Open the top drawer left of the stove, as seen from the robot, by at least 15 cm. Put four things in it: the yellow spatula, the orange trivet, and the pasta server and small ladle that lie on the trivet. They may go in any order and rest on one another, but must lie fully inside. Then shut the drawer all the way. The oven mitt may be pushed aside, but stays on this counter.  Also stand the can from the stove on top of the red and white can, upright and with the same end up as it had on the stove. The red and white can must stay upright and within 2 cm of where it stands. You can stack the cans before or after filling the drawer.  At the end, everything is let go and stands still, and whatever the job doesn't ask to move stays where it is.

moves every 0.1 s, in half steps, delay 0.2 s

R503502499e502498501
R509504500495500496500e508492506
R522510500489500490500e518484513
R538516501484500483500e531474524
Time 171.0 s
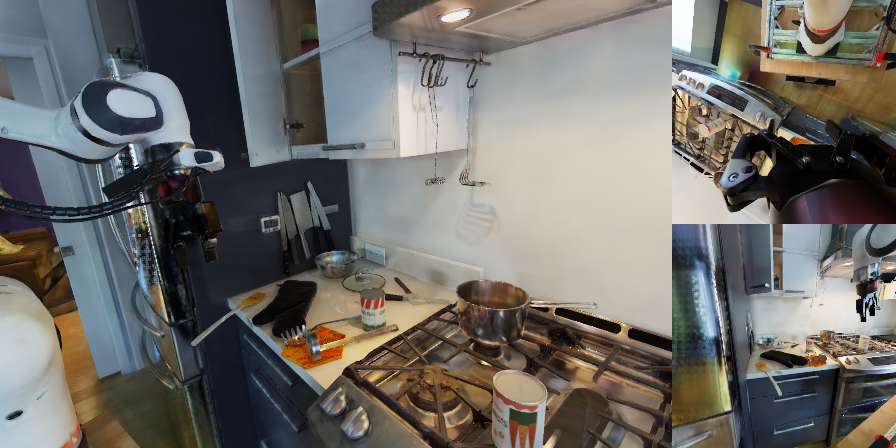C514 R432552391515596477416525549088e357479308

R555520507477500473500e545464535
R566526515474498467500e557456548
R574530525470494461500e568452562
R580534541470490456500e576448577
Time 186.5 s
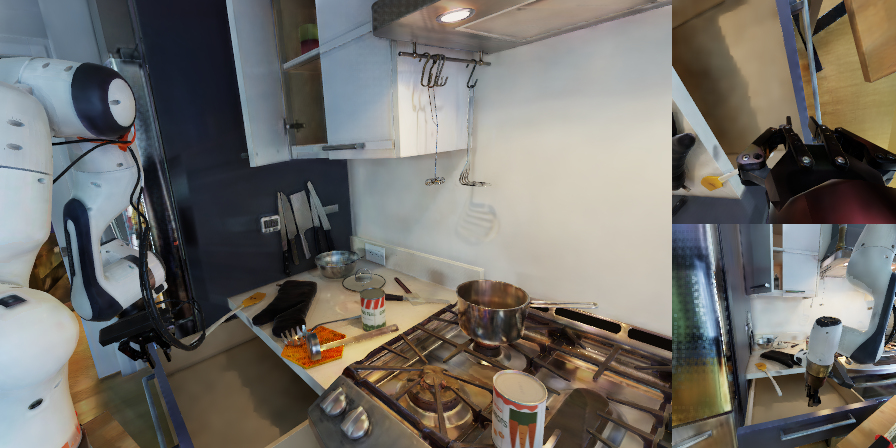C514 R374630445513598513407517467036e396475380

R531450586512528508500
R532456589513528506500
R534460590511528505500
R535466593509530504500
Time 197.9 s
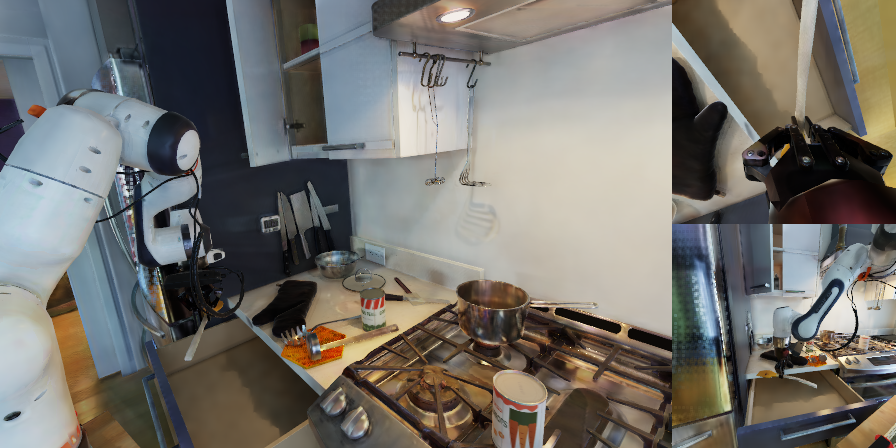C514 R388627481501600501402501479018e416490393

R491580509505462504490
R494590517505470504490
R495596524505476504490
R496604531505480503490
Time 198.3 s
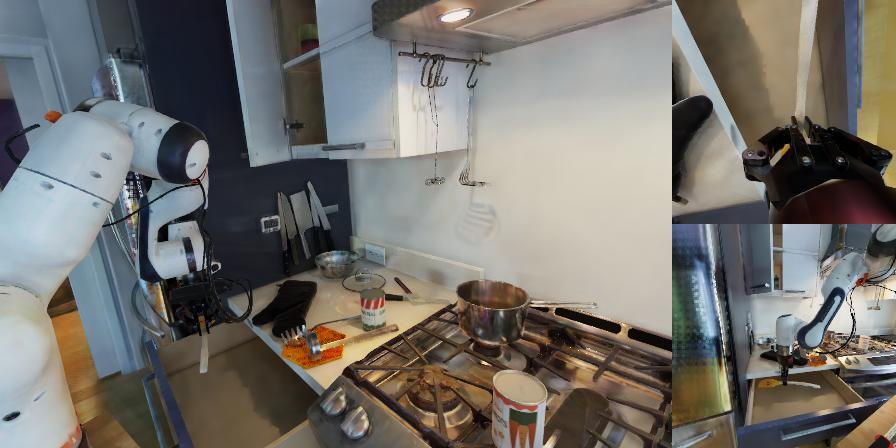C514 R387637476500600500409500459018e419494396

R495580538506486501490
R494584539506486501490
R496590540506486501490
R497600538505484498490
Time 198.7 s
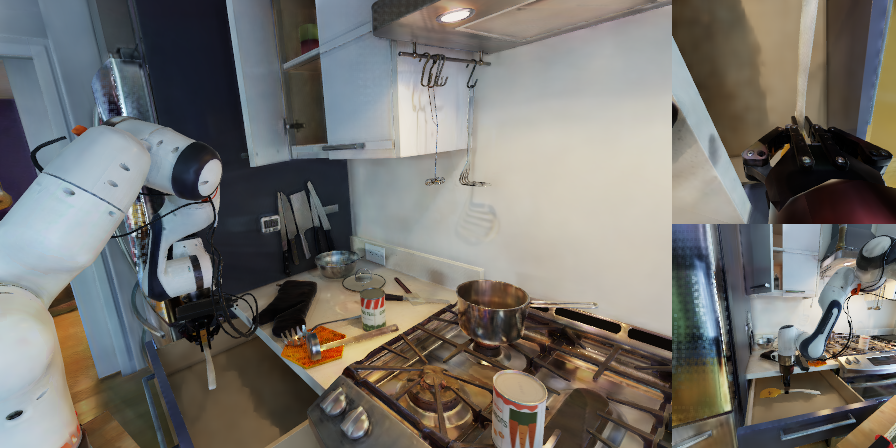C514 R386649475498600499412498452018e422502401

R497584538504488500490
R495590538504488500490
R497590538506488501490
R499592538507488499490
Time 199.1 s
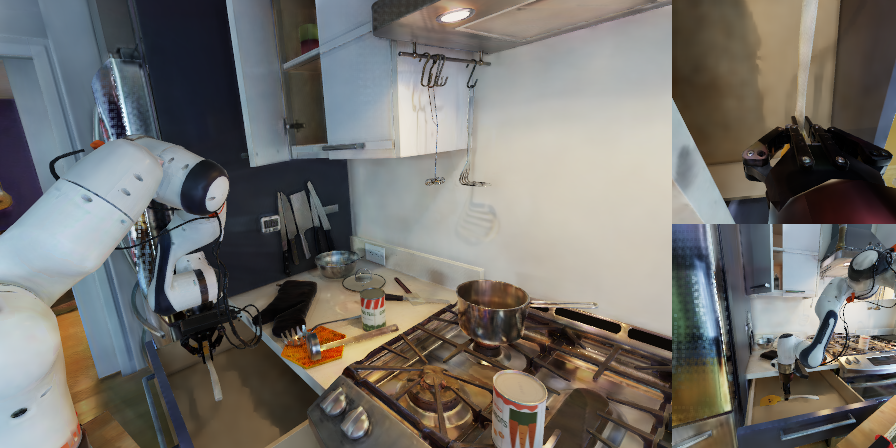C514 R386659475498600498415498447018e422510406

R499578533507490499490
R498572532507492499490
R498564532505494498490
R499558533505496498490
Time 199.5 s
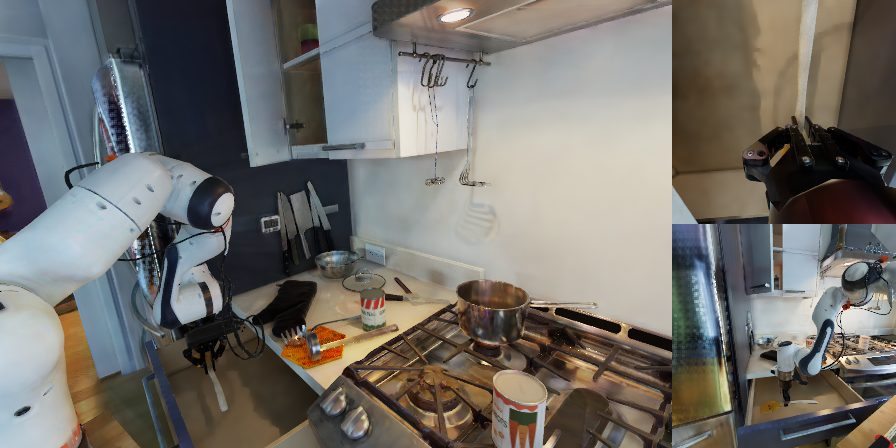C514 R386669476498600499417497444018e423517409

R500550531505496498490
R501546530507496499490
R502544528507496499490
R502542528505498498490
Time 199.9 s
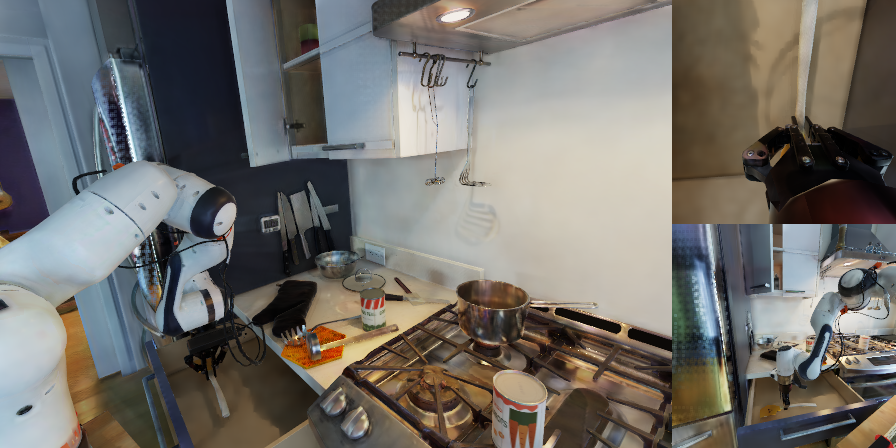C514 R386674476498600498418497443018e422522411

R500542527505498498490
R500542527505498498490
R501540525506498496490
R501534525506498496490
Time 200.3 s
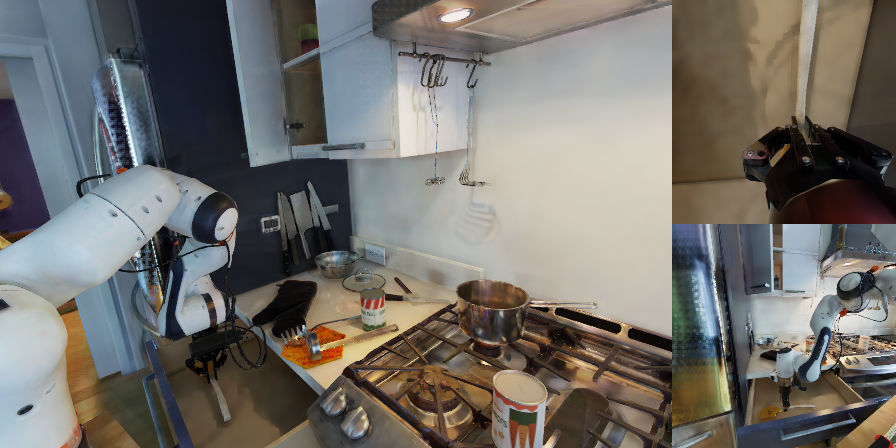C514 R386677477497600498418497443018e422524412

R501528525505498498490
R501524525505498498490
R502522523505498498490
R500522522505498498514
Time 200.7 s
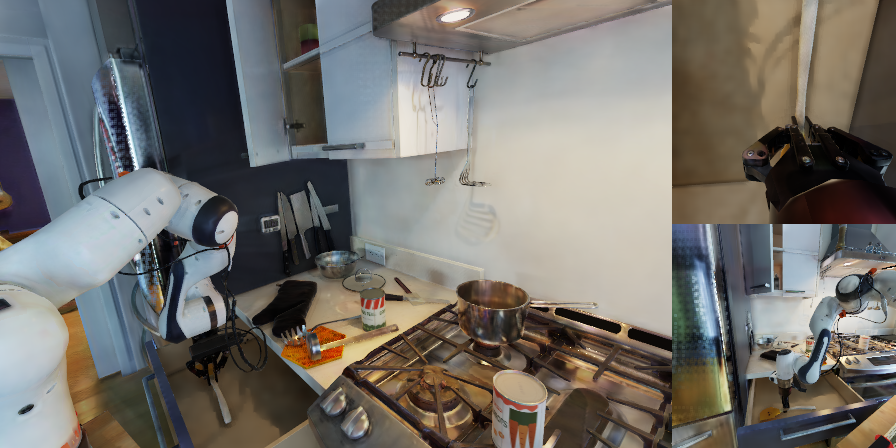C514 R386678477498600499418497443018e422526413

R500520518505498498514
R498516513503500499514
R499510506503502499506
R500504504
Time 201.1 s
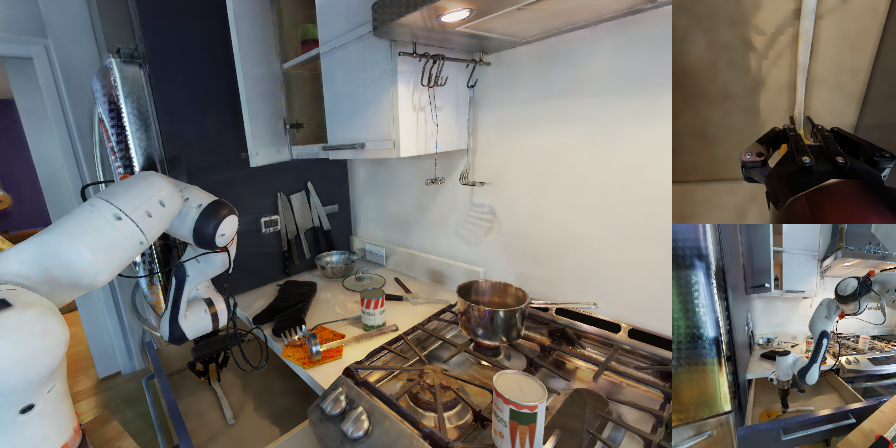C514 R386681479498600501419499441032e422528413

R502498501
R501496498
R502496496
R502496496
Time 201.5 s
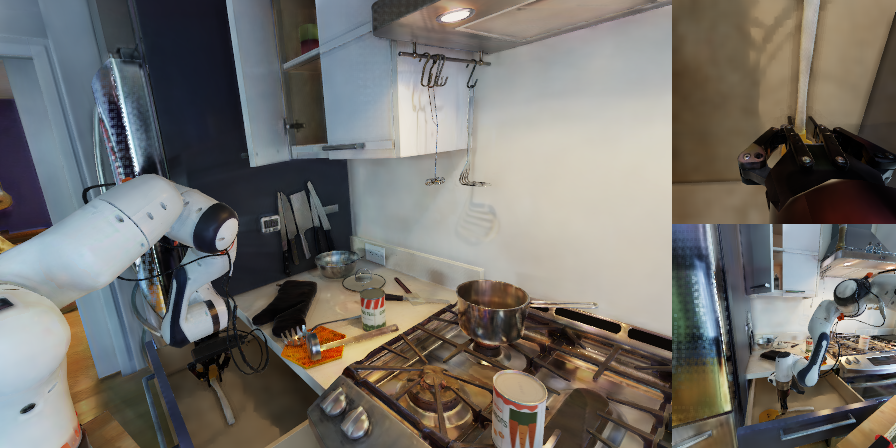C514 R386682480498600501419499442032e421529414

R500496496
R500496496
R500496496
R500496496
R500496496
R500496496
R502496496
R502494496
R503494499
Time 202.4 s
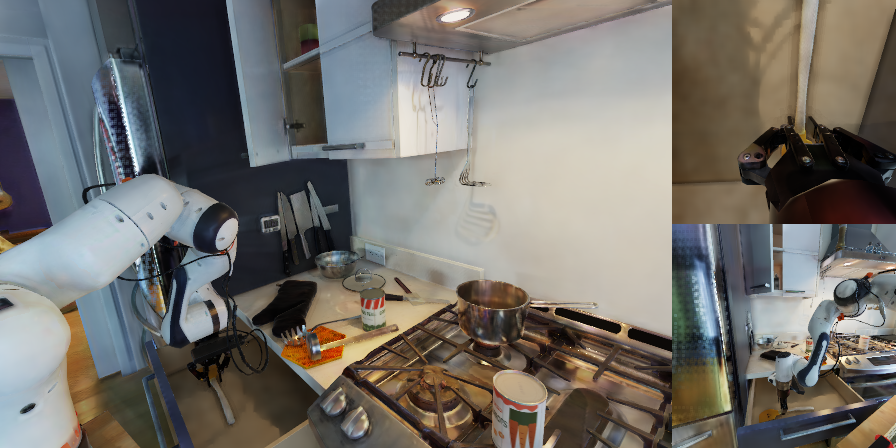C514 R385682480498600501418499442032e421529414

R503494499
R503496499
hold
hold
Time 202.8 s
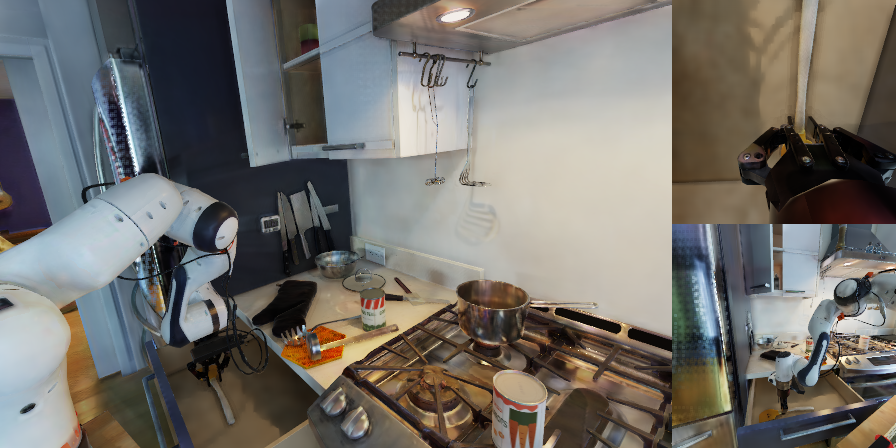C514 R386681480498600502419500442032e421529414

hold
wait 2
R500464500
R500428500
R500384500
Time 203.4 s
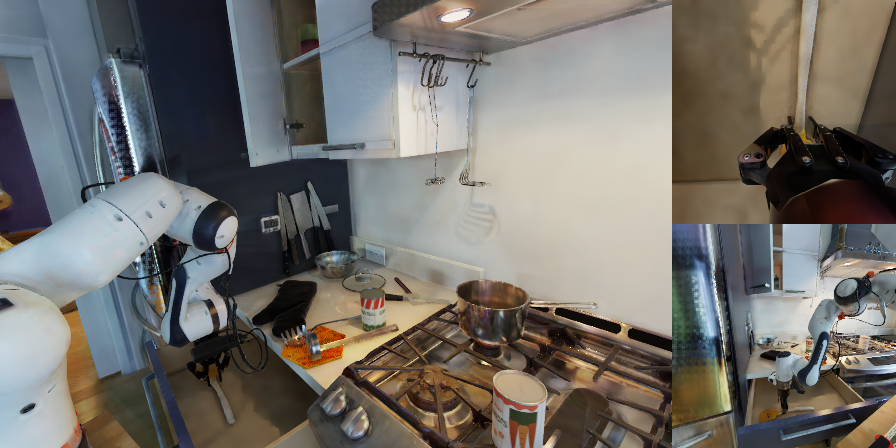C514 R386680480499600502419500442032e422526413

R500352496
R506336487496506498500
R512330479495508497500
R519332476495514497500
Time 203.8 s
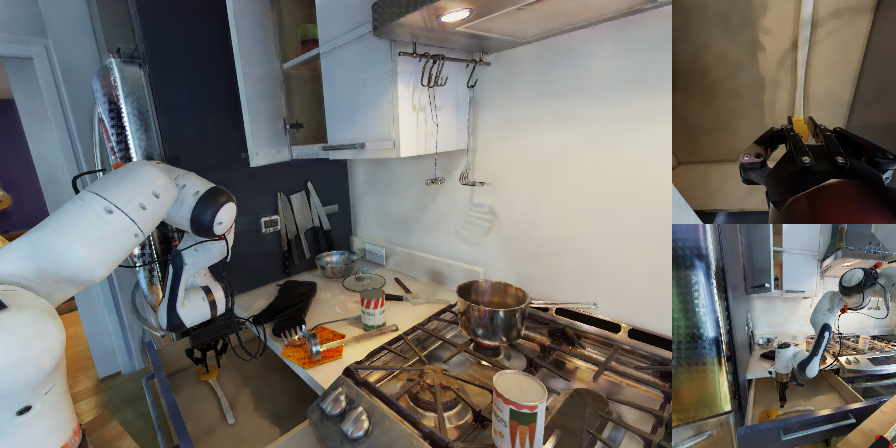C514 R385664483498600505417501444032e423516408

R522334473496518498500
R533338474499522497506
R540340473499526497506
R562356473502534496507
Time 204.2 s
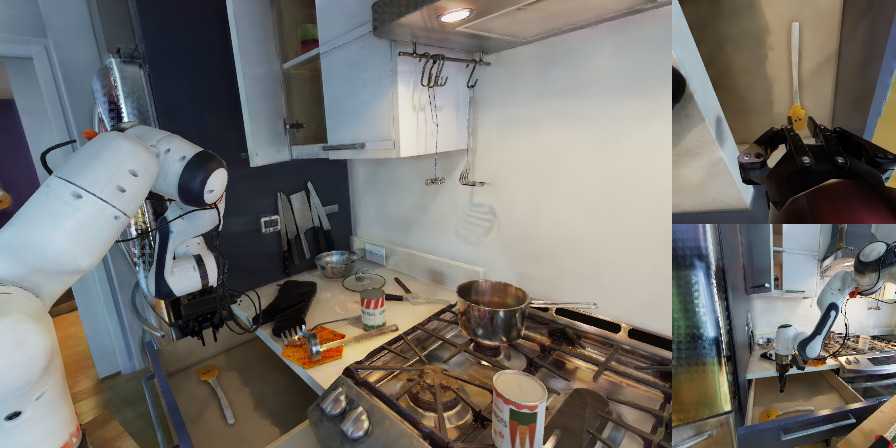C514 R388640483498600506412502452033e423499398

R578370473504542497500
R590402475504546495500
R592428476504546495500
R571452483504536497500
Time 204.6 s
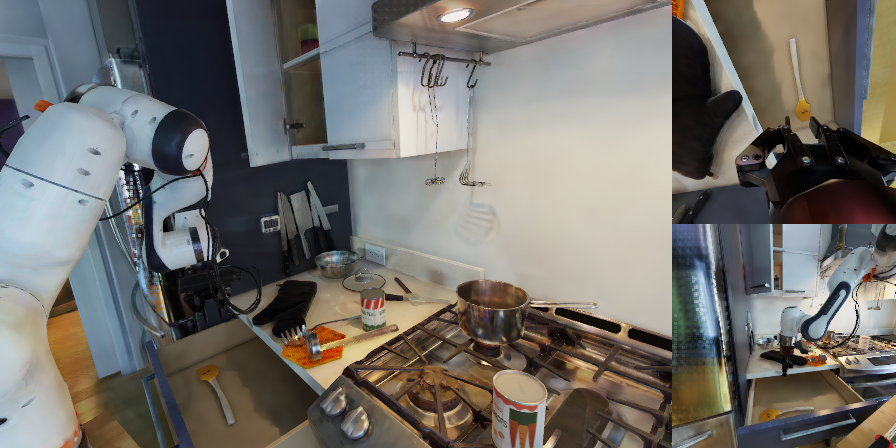C514 R398621481501600510405504470040e421487386

R565466490506536501500
R569474496510538503500
R563480499510534503500
R573484500510536503500
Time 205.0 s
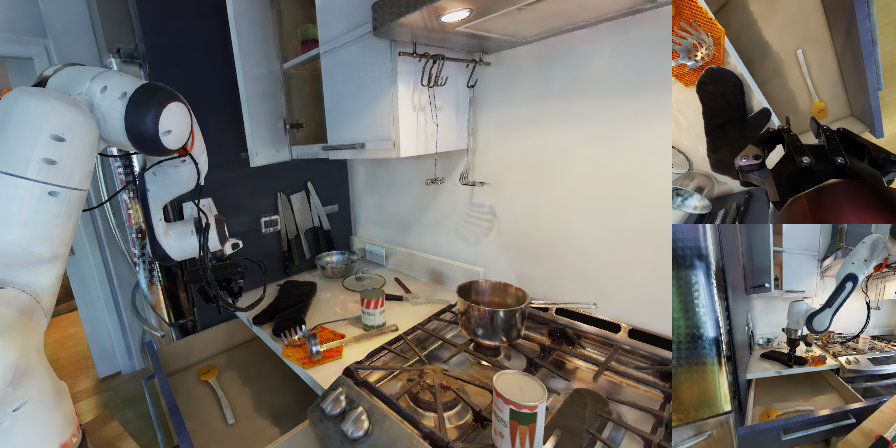C514 R411617477506599511401507490040e420481379

R578486500510538503500
R570486503508534502500
R574486503509534500500
R579486503511536501500
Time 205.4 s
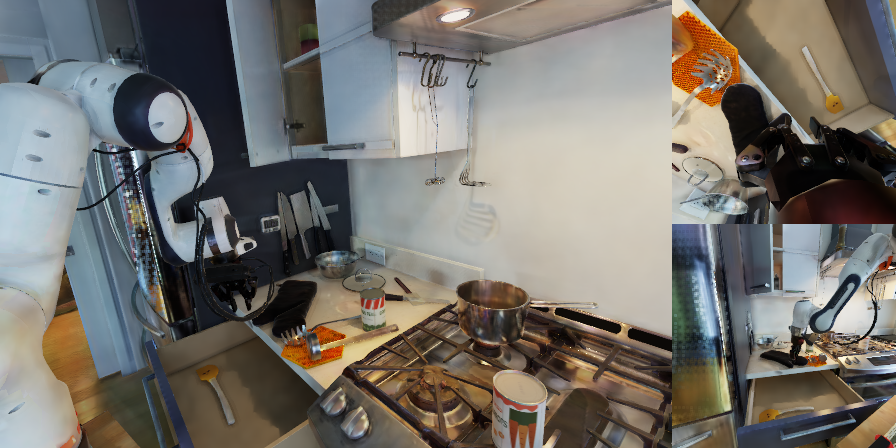C514 R423617476508599513401507508040e420480377

R569486505509532500500
R576488504509534500500
R582488505510536498500
R573488509510532498500
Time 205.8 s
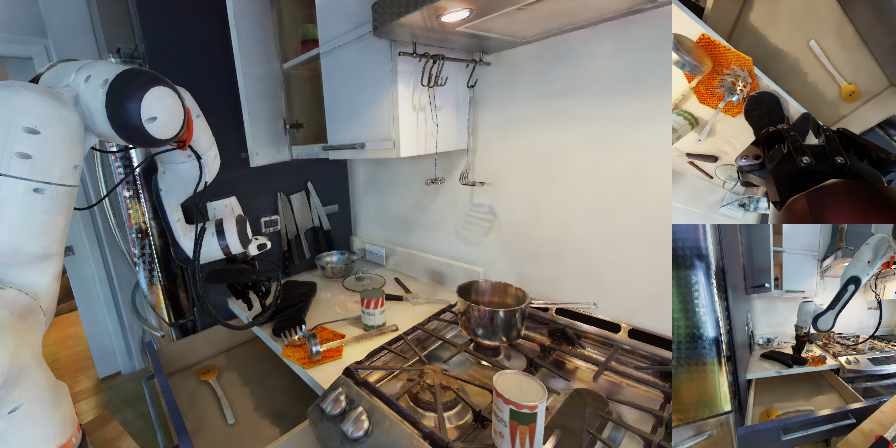C514 R434616475511598515404507526040e421480375

R581488511510534498500
R585490513510536498500
R576490513510530498500
R582492514510532498500
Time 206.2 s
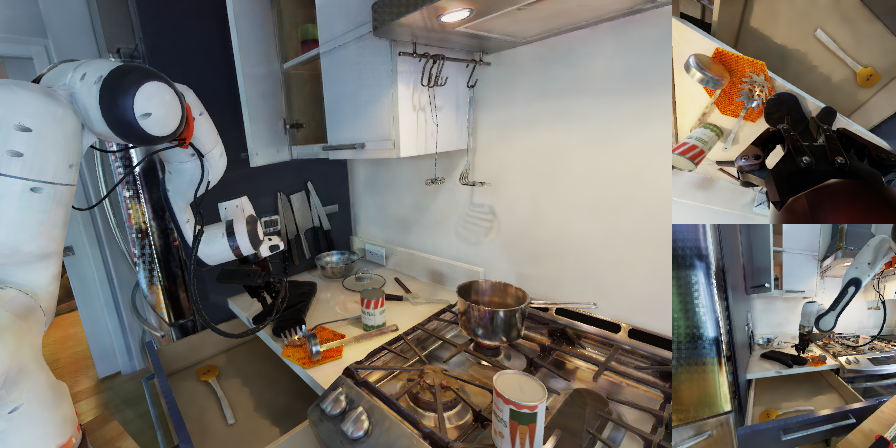C514 R446616473515598516411506544040e422479375

R584494514510534498500
R577496515510530498500
R581500517510532498500
R583502516510534498500
